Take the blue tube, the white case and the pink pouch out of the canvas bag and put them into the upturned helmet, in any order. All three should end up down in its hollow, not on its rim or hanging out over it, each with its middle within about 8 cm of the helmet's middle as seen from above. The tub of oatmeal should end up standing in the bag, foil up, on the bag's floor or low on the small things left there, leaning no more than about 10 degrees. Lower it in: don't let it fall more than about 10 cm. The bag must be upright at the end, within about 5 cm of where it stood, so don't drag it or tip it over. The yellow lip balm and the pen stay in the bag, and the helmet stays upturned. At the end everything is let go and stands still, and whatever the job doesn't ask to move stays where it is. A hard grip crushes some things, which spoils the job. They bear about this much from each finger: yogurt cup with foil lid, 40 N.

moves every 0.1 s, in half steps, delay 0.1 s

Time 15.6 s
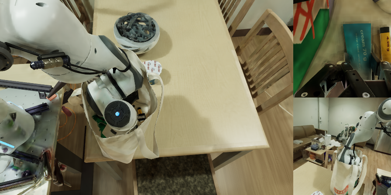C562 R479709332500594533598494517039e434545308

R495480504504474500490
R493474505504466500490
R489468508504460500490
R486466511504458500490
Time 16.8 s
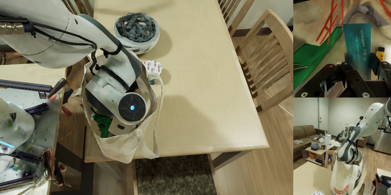C562 R476694337486591538594500535039e424536312

R504450502496508498490
R505450496496506495490
R504450488494506495490
R501450485493508496490
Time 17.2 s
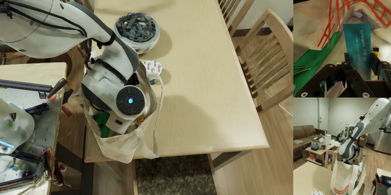C562 R476687336488592537595500531039e417531314

R500448478491510500490
R500446473492512503490
R502442465491516504490
R503438459488520505490
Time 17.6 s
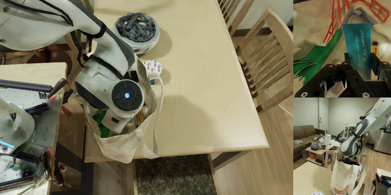C562 R476681332488593534596503526039e411528314

R501432458487522504490
R501428460485520503490
R499422468486518502490
R499420472487514500490
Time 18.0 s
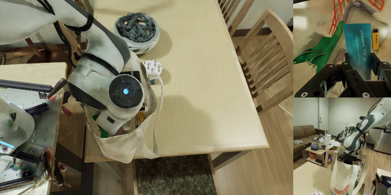C562 R475672325487595528598509515039e403524314

R500410478488510498490
R501404480488506496490
R504392484491502495490
R506382488494496495490
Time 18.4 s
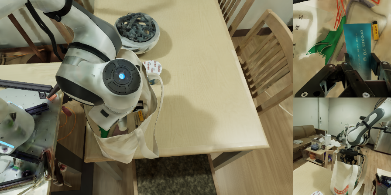C562 R474660321487596523599511511039e391521314

R509372496497492494490
R512364502497488492490
R519350515500482491490
R524340524503480490490
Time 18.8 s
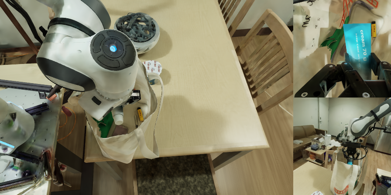C562 R473640321487597520598510516039e376519316

R529336540505478491490
R533336553506476489490
R538356583507474490490
R539376608507474490490
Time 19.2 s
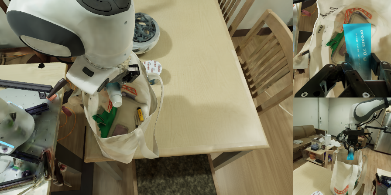C562 R473619327488597521597507524039e367519317

R540416619508480493490
R540448624507486495490
R538470623508490497490
R537482598510492498490
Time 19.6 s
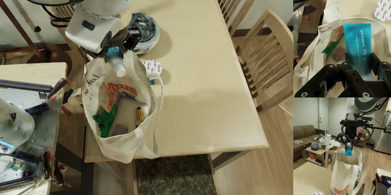C562 R475609341489597520595504532039e365519317

R539490599510494498490
R541496604510496498490
R541500616510496498490
R542500605510496498490
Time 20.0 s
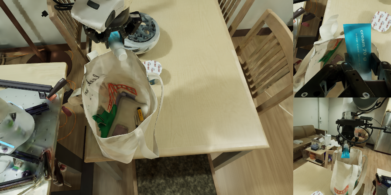C562 R475609352488597520594504534039e367519318

R545506609509498496490
R546510612510498494490
R546514620512498495490
R542512607511498497490
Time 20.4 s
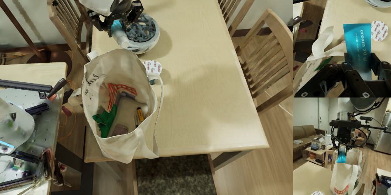C562 R476611364488597520593504535039e371519319

R542520607511498497490
R541526609512500495490
R541534618512500495490
R536528604511500497490
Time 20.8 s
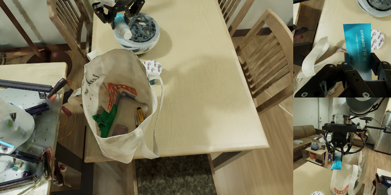C562 R477615375489597521593503536039e375519321

R535534606513498497490
R537538607513498497490
R536546613513498496490
R534538601513500497490
